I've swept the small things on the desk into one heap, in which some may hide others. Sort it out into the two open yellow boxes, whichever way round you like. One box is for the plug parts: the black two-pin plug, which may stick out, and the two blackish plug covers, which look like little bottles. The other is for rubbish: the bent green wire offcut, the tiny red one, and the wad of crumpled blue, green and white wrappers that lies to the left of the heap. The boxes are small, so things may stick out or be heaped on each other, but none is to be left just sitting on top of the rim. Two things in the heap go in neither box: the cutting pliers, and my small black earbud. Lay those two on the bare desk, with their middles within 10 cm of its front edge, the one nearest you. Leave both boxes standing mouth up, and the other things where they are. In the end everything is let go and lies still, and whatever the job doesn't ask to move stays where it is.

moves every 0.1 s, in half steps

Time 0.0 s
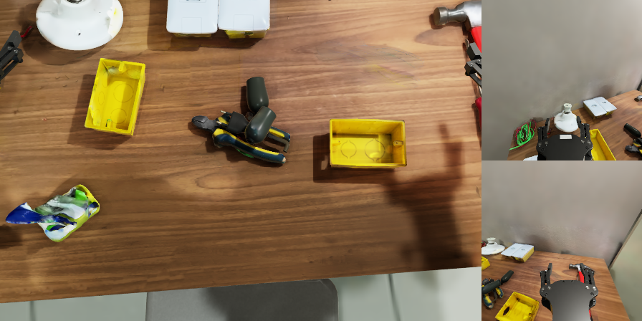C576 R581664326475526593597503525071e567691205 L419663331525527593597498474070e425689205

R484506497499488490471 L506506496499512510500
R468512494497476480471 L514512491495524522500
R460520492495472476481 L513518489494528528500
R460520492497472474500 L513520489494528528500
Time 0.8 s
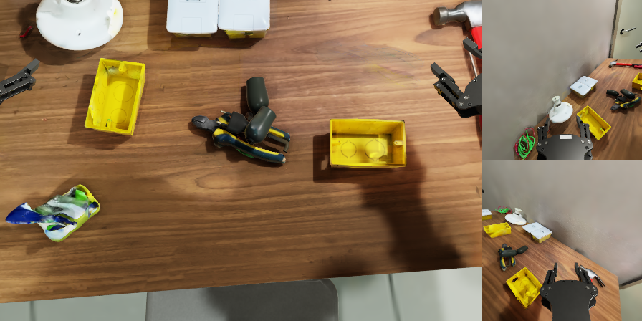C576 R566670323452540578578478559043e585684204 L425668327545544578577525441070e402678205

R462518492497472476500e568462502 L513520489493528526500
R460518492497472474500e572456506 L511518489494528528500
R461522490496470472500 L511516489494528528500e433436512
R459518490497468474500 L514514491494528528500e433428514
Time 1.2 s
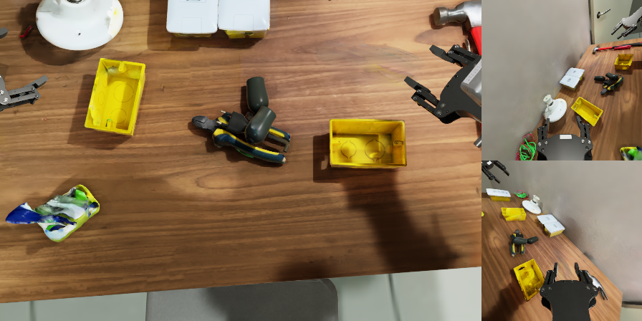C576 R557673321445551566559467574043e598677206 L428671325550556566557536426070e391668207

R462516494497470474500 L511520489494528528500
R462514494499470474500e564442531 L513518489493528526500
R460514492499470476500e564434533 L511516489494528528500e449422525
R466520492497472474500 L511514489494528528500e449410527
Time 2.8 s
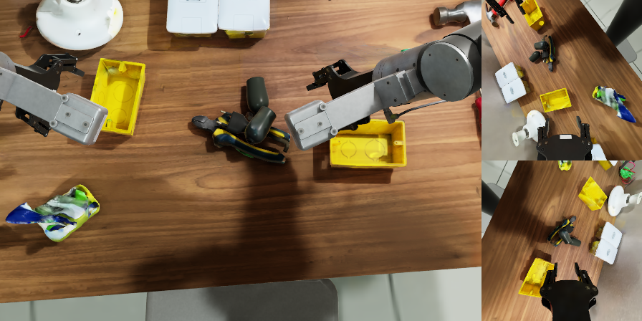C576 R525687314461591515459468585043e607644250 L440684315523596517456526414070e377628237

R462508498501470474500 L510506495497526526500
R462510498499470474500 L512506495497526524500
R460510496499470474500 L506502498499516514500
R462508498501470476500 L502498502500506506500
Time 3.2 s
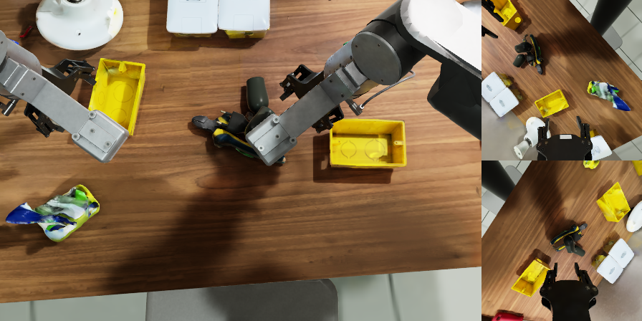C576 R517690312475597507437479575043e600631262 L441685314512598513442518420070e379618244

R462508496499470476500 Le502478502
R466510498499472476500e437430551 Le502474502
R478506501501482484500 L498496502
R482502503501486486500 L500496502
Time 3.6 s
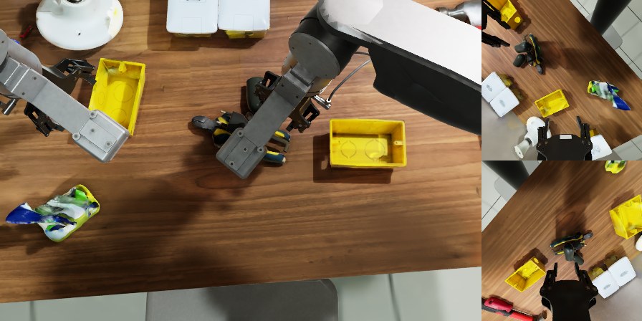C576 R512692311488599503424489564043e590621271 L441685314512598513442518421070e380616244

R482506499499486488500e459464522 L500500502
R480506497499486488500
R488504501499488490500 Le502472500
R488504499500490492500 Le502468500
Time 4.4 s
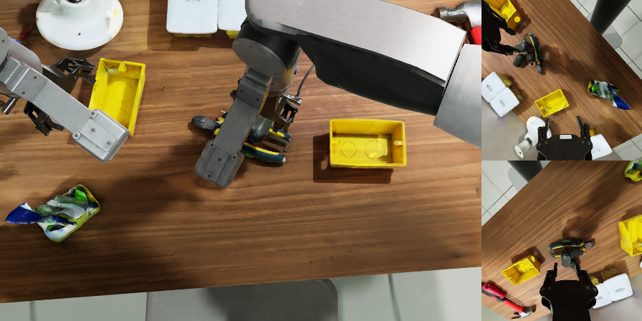C576 R506694310499600500414499552043e577610276 L441685314511598513442517421070e380612244

Le502476500
Re494480498 Le502478500
Re494480498 L496498500
R502498502
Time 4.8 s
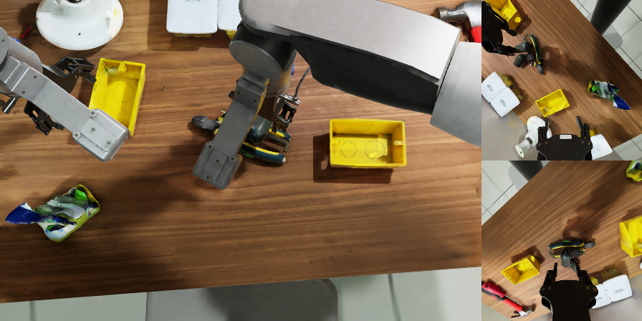C576 R506694310500600501414500551043e576608276 L441685314512598513442518421070e380610244

hold
hold
hold
hold
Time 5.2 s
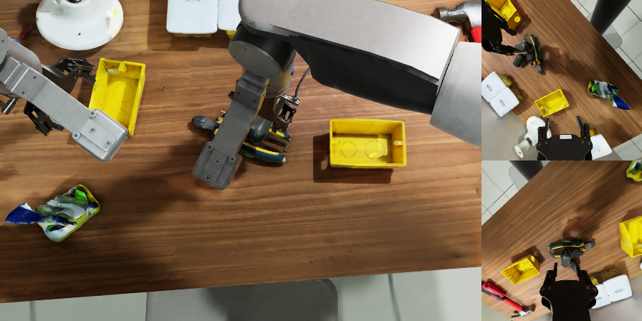C576 R506694310500600501414500551043e576608276 L441685314511598513442517421070e380610244

hold
hold
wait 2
R500520500
R500540500
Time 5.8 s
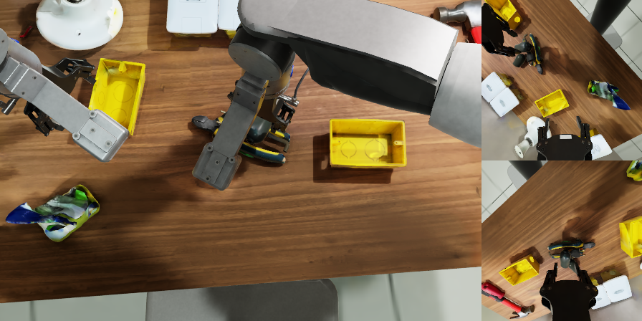C576 R506696310500600501414499551043e575608276 L441685314512598513442517421070e380610244

R502546498
R502540498498498500500e482488503
R502532500e478478503
R508524508
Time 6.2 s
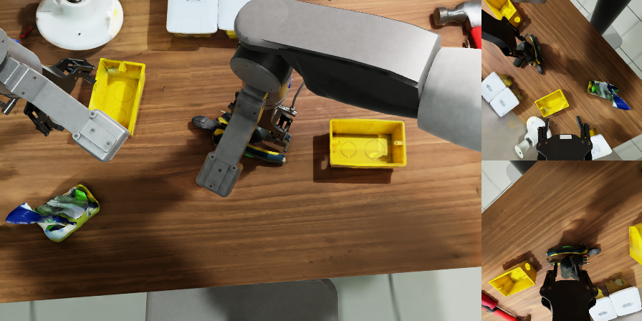C576 R506704310499600500413499550043e573608277 L441685314512598513442517421070e380610244

R502514506502502498495
R500510502500502498495
R502504502500500500460e490484501
R502502502500500500461e492484498
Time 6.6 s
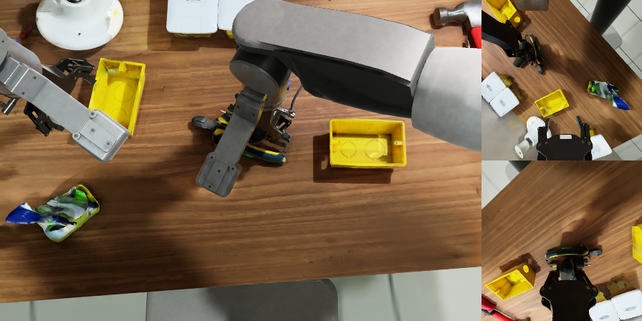C576 R505706310499600500413500550030e571607277 L441685314512598513442517421070e380610244

R504498504502500498470
R502500502500500498471
R500500500500500500471
R498474500
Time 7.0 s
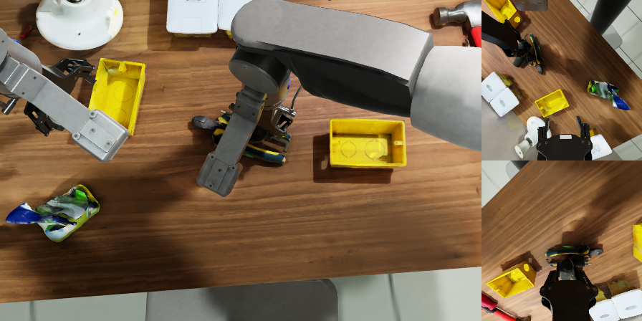C576 R506705310500600500413500550030e571605277 L441685314512598513442517421070e380610244

R500450500
R500432504
R500430504e499444484
R500456504e495458488
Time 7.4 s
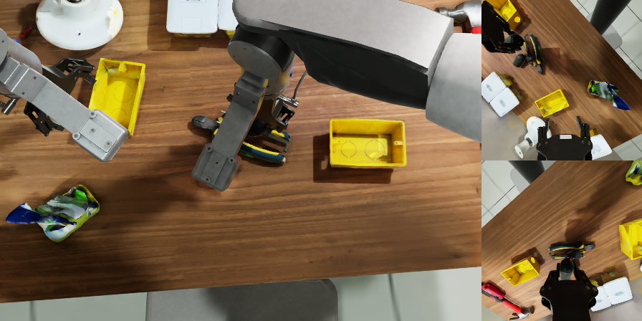C576 R505693310500600500414500550030e572599275 L441685314512598513442517421070e380610244

R504482508
hold
hold
hold
hold
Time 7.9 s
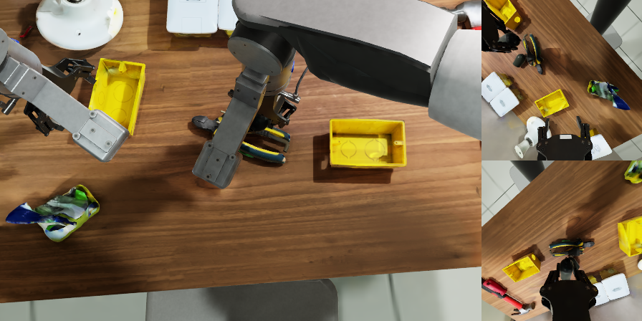C576 R506692310500600500413500550030e572597274 L441685314512598513442517421070e380610244

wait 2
R522502497500506500490
R546502494500510500490
R568502492500514500490
R574502492500516500490e551478471
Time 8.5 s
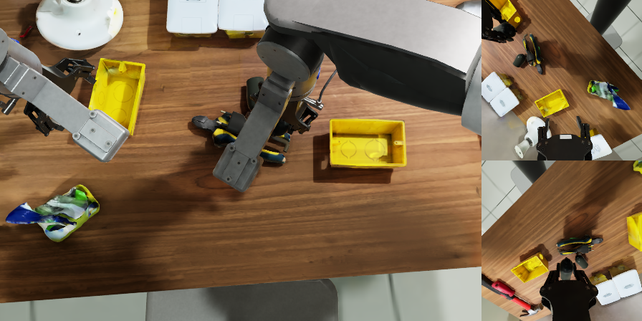C576 R515693308500600500417500556030e579596272 L441685314512598513442517421070e380610244

R568502494500516500490e543476472
R570500494502516500490
R572500492500516500490
R572502492500514500490
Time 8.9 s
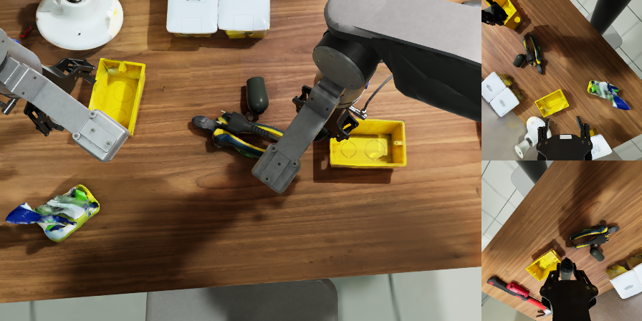C576 R527693307500600500422500563030e587593267 L441685314512598513442517421070e380610244

R572502492500516500490
R574502490500516500490
R572502492502516500490
R566516492502516500490
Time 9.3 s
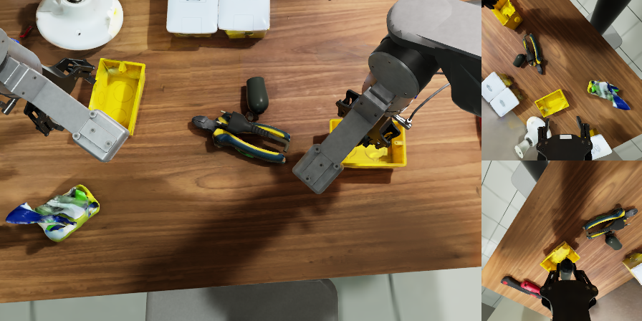C576 R542694305500600500430500572030e598594259 L441685314512598513442517421070e380610244

R556526493500514500490
R546526494498510500490
R526530497e524534493
R510532497e516536501
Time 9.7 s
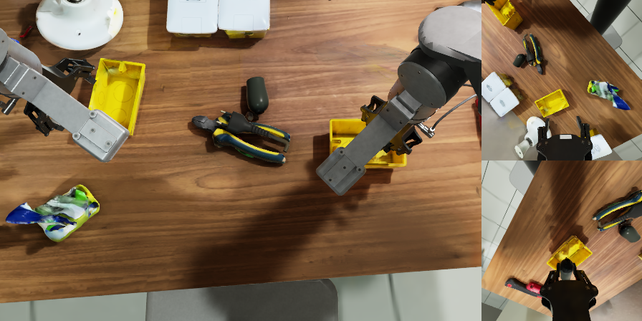C576 R549700304501600500434500575030e603597256 L441685314512598513442517421070e380610244

R500532496
R502524500
R502520502
R502514502
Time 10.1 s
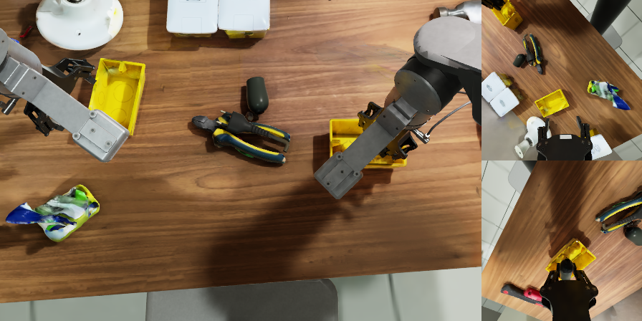C576 R549704304500600500434500575030e603601257 L441685314512598513442517421070e380610244

R504514502
R504514502e506520502
R502516500e506522502
R500514500
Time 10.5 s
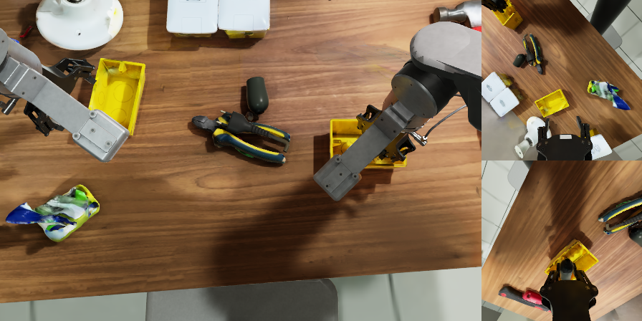C576 R549707303500600500434501575030e604603258 L441685314512598513442517421070e380610244

R502508502500502500514
R502504504502502500508
R500500504502500500506
hold
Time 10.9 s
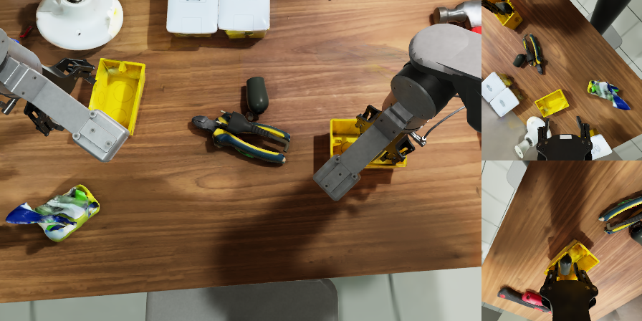C576 R550708304500600500434500575038e604604258 L441685314512598513442517421070e380610244

hold
hold
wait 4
R500474500500504500500
R500448500500506502500
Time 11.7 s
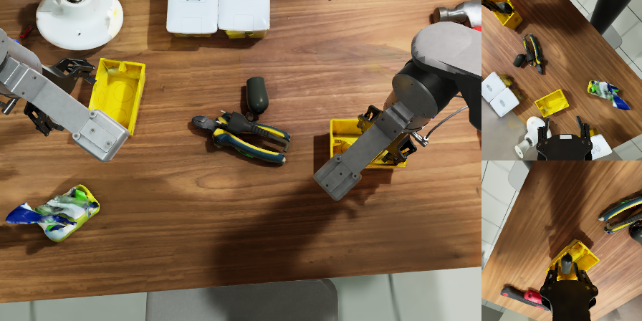C576 R550705303500600499435501576038e604603257 L441685314512598513442517421070e380610244

R488438507502510504500
R480442507502512504500
R470460508502522506482
R462476508502532508482
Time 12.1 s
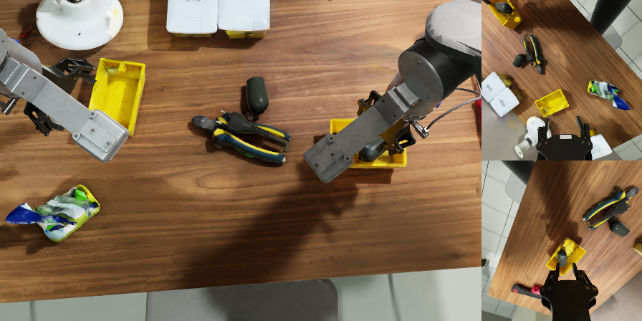C576 R547696304497600500444498583032e605600255 L441685314512598513442517421070e380610244

R454492506500534508488
R448500505498534508500e479496521
R446502505498534508500e477500523
R450502509500534506500
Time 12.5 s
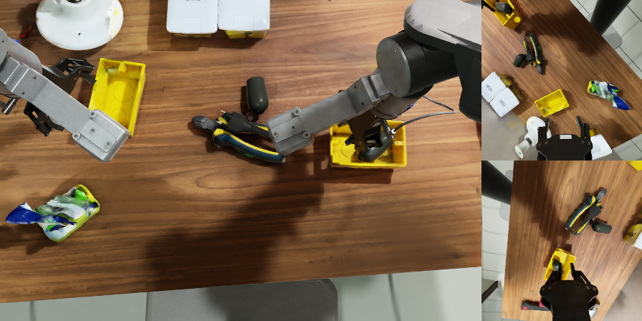C576 R536695305491600502471496596021e602601259 L441685314512598513442517421070e380610244

R446502507500534508500
R446504507500532508500
R446504505498532508500
R446506505499534510500
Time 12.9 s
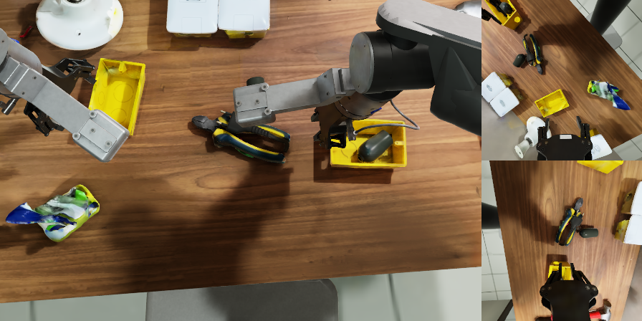C576 R525695307486599505496494600021e599605263 L441685314512598513442517421070e380610244

R446508505499534510500
R450510503496532508500
R466506500498518506500
R470508500498516506500
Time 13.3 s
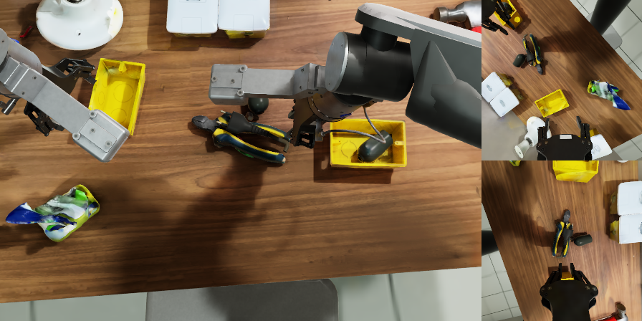C576 R517696308482598507514495599021e597611266 L441685314512598513442517421070e380610244

R470508502496520506500
R470508500496518506500e485514513
R476506501498514504500e487498511
R486504505500510500500
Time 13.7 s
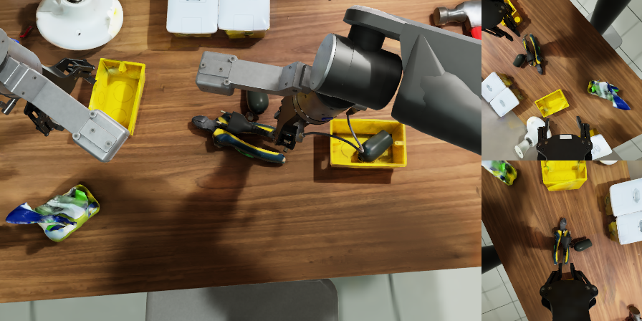C576 R512697308479597508527498596021e595615267 L441685314512598513442517421070e380610244

R488504503498508502500
R484506501498508504500
R484506501498510502500e488490507
R484506499498510502500e484480509
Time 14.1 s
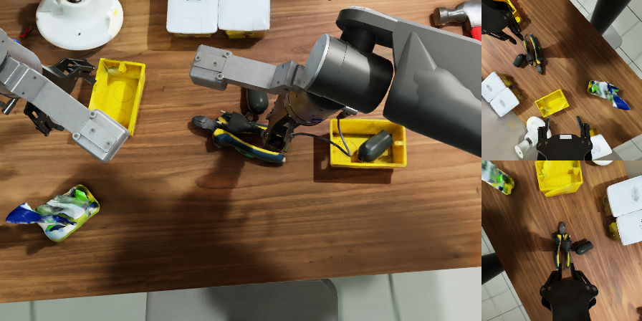C576 R509698308477597508534500594021e594616268 L441685314512598513442517421070e380610244

R494502506
R498500504
hold
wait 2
R494520502
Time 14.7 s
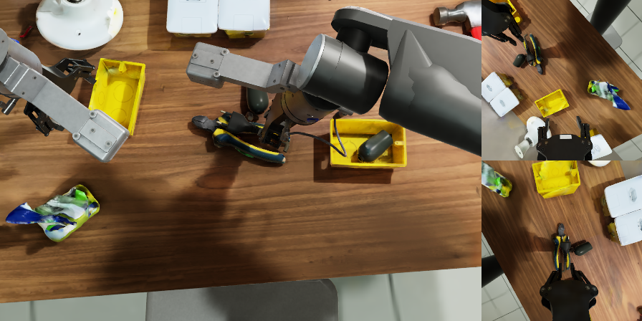C576 R508698309477597509535499594021e592615269 L441685314512598513442517421070e380610244

R488540503
R488546499
R492540498e479490511
R494532500e479480511
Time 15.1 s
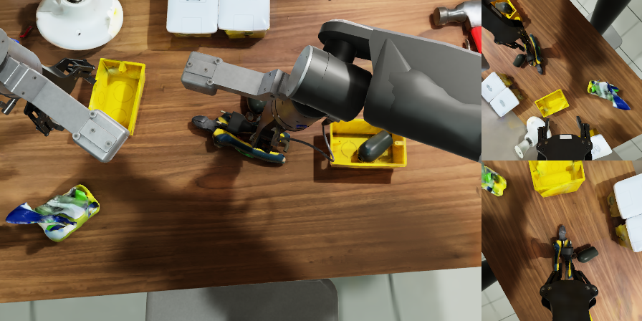C576 R505706309477597508535500594021e589616271 L441685314512598513442517421070e380610244

R500526506
R498516504500502500495
R500510500500500500495
R500506498498500500481e492484502
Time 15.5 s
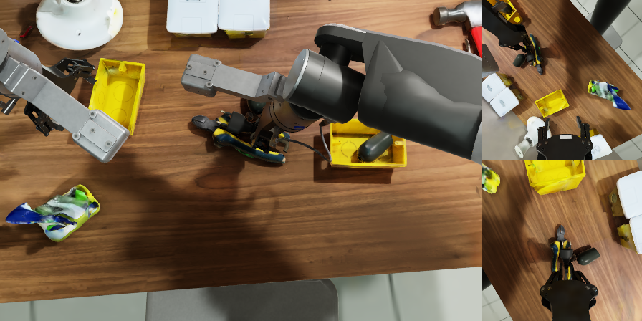C576 R505709310477597509536500593013e588615272 L441685314512598513442517421070e380610244

R500504500500500500483e492484502
R502500502502500498492
R500500500500500498492
R500500498498500500492
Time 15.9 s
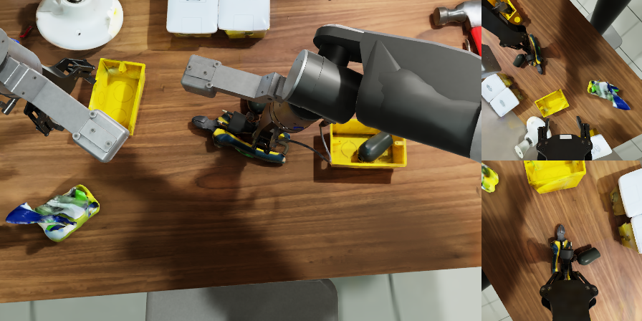C576 R505709310478597508536500593009e587613272 L441685314512598513442517421070e380610244

R498482500
R500466502
R500446502
R500436502e501448490
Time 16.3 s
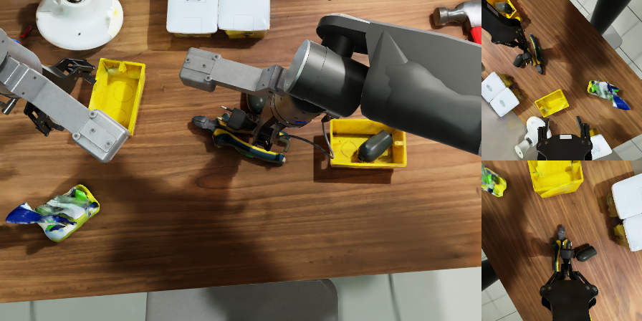C576 R505702309477597508536501593009e587610272 L441685314512598513442517421070e380610244

R498440504e497444490
R502448506
R502472502
R500490500
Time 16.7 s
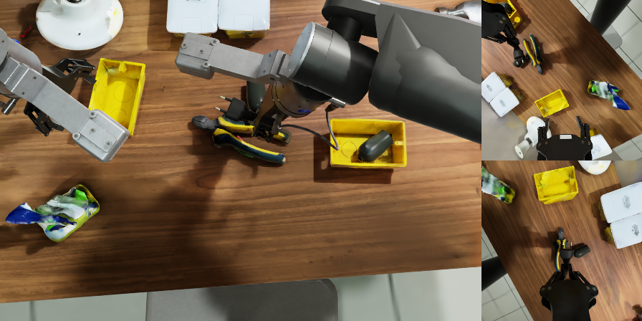C576 R505694310477597509536500593009e587603270 L441685314512598513442517421070e380610244

hold
hold
R526498497499494488492
R552496493497488478492
R568494492495486472492
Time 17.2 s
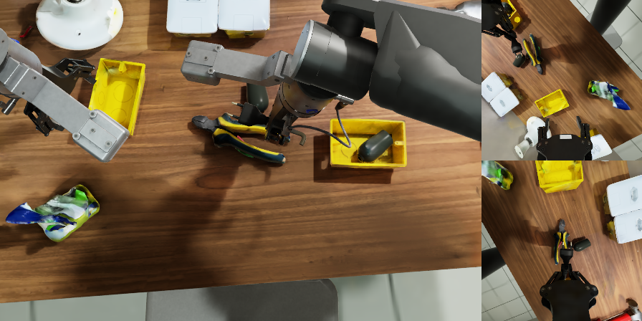C576 R510694309484599506531499595009e587601270 L441685314512598513442517421070e380610244

R574492494494486470492e469432490
R552494499499492478492e467436490
R556492505501490478492
R568492496496486472492
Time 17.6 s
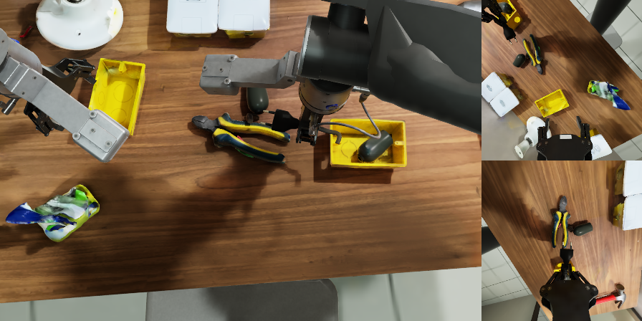C576 R524693307503600502521498598009e581589268 L441685314512598513442517421070e380610244

R552494497497490478492
R552494497497490478492
R566494494497488474492
R552494497499492480492
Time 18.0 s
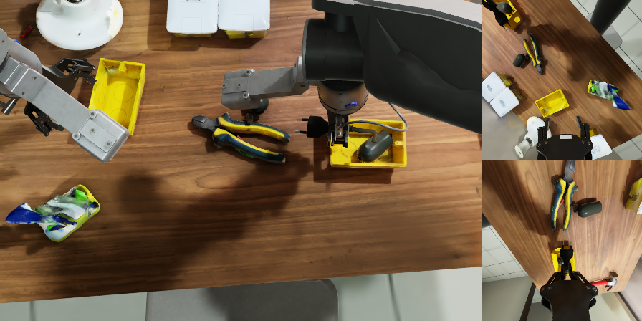C576 R534692306518598500514498599009e577584267 L441685314512598513442517421070e380610244

R552494495497490478492
R568496492495486472492
R550496495497490478492e490496501
R542506496497492482492e496510508
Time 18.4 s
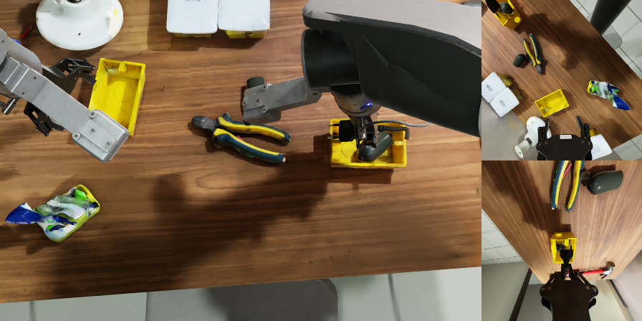C576 R546691305535594500505498600009e572580266 L441685314512598513442517421070e380610244

R540518492495490482492
R532516492495494486492
R514522495498498494492
R506530500e517534517
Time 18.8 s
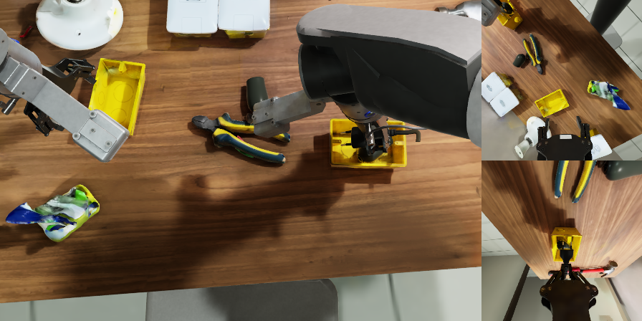C576 R551695305541591500501499600009e571582268 L441685314512598513442517421070e380610244

R506534498e521540517
R500530494
R502524498
R502514500
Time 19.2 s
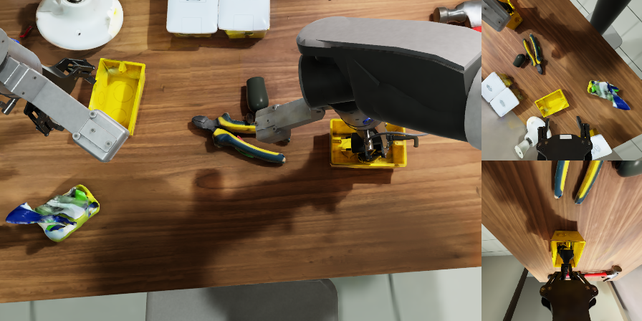C576 R551700304541591499501500600009e574588270 L441685314512598513442517421070e380610244

R502512500
R500512502
R500516502e510522507
R500516502e512524507
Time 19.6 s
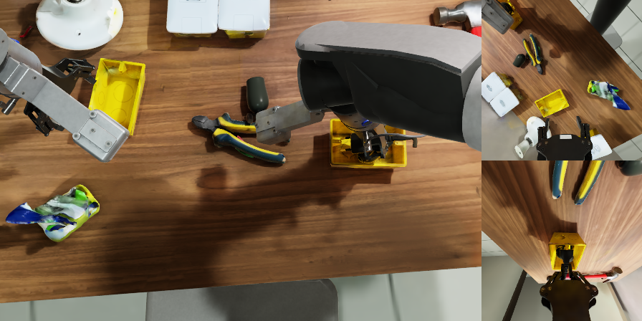C576 R552702304542591500501499600009e574590271 L441685314512598513442517421070e380610244

R498514496
R500506498500500500514
R500500502500500500511
R500500500500500500509
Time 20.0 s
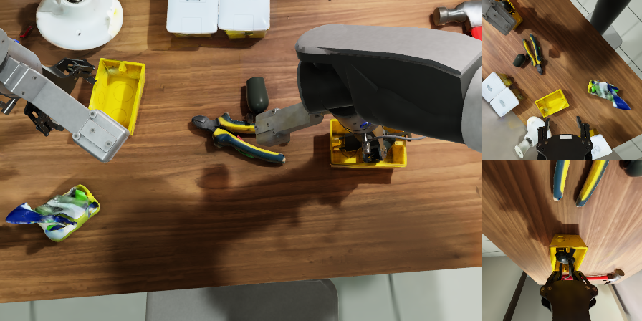C576 R551704304541591499501500600018e575592272 L441685314512598513442517421070e380610244

hold
hold
hold
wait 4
R498474500500498502500
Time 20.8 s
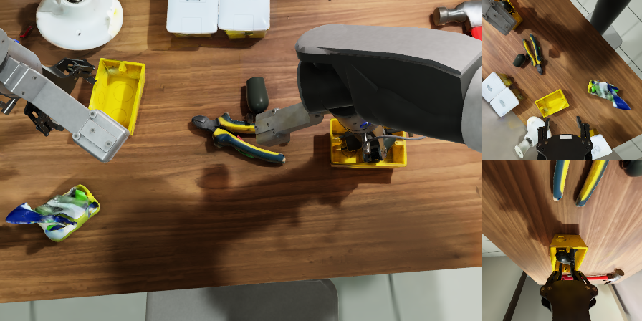C576 R551703304541591499501500600018e576591271 L441685314512598513442517421070e381609245

R496450502500498504500
R508448508501490512500 L526508499498494500493
R523460509501484518500 L554514497496490502493
R536478504501486520500e588500453 L572518494494492504495e541472556
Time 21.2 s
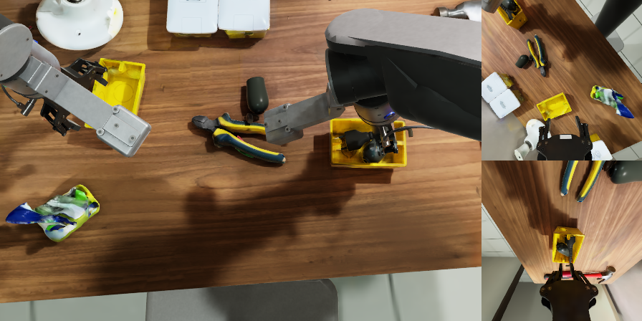C576 R553695305532595503492500600018e583585265 L448687314510599512446516417065e383608249

R538490504503486520500e594520455 L576518494494492504500e547468560
R532500498501486520500 L570516496494492506500
R522498497499492512500 L546512498496494502500
R526494501501492512500e558528465 L548514497496494502500
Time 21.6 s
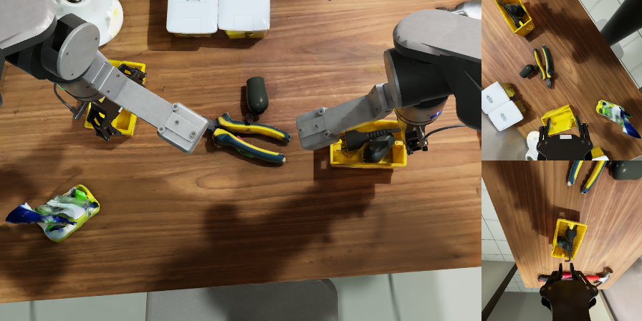C576 R559694306521597506482497598018e597588256 L460690313507599509451511414064e392604259

R528492502503486516500e572540452 L560516497494490504500e551486547
R528494498501488520500 L578518496494490504500e565484555
R520494499499492514500 L548512499498494504500
R522486501503492512500e544530458 L548514497498494502500
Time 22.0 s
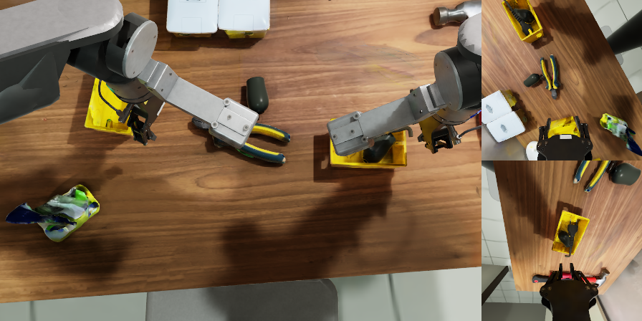C576 R564692306510599509474494596018e608594248 L472692312505600507457508410064e402603267

R524478503505488514500e551540447 L562516497494490502500
R522476499503486518500 L574518494494490504500
R516482501503490512500 L552514497496494502500
R516482503505492512500 L546512496496496502500e545496522
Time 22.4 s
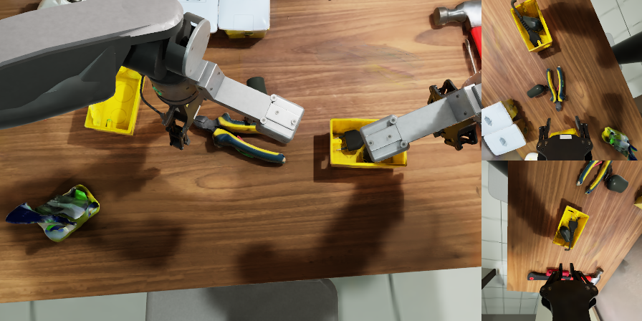C576 R567688306500599512466489593018e616600239 L483695311503600503462504408064e412604274

R516482501503490512500e526530463 L542510498496492502500e547494519
R518484501503494510500e522532467 L538510500498494502500
R512486503503494510500 L530508502
R512490501502494508500 L526508499498496502500
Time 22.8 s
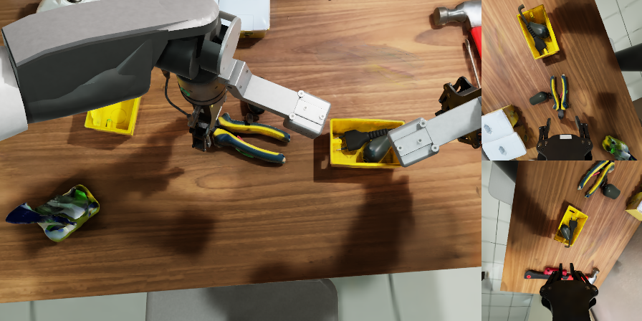C576 R569685306492599513461484591018e619604233 L490697311501600502466502406064e419604277

R512490503502496504500 L524506499
R508494502 L516504499
R504496502 L512504497498498500500
L514504497e518492503
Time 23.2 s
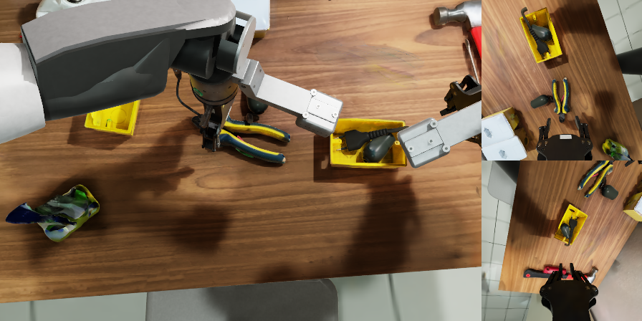C576 R570685306490599514460483590018e620605231 L493697311501600501467501406064e422605278

L516504497498498500500e522490505
L512504503
L510502503500498502500
L506502500
